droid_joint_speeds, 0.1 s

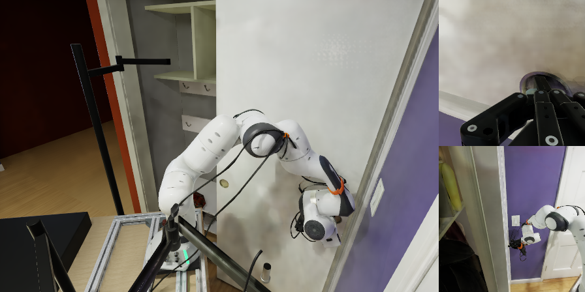R joints -4 38 0 -114 118 136 -59, 689 53 -19, 67 56 -50, 40 30 87, 0. Camera 60 -637 747, 12 89 -44, 99 -13 0

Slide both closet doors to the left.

[0.04, -0.13, 0.05, -0.24, 0.00, -0.05, -0.05, 1.00]
